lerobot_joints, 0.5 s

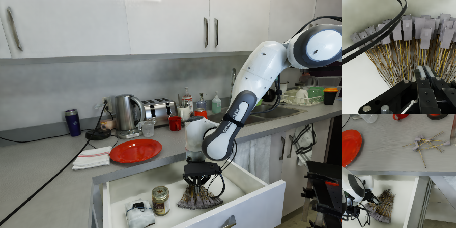R joints 11 45 0 -105 -2 151 73, 624 112 -142, 1 -1 -100, 86 51 0, 4. Camera 368 707 383, 51 -83 -24, -86 -51 -7
{"j1.pos": 10.7, "j2.pos": 45.3, "j3.pos": -0.5, "j4.pos": -105.0, "j5.pos": -2.5, "j6.pos": 151.0, "j7.pos": 72.6, "grip.pos": 5}

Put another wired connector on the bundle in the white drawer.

{"j1.pos": 10.6, "j2.pos": 45.1, "j3.pos": -0.2, "j4.pos": -105.1, "j5.pos": -2.3, "j6.pos": 150.7, "j7.pos": 72.5, "grip.pos": 0}
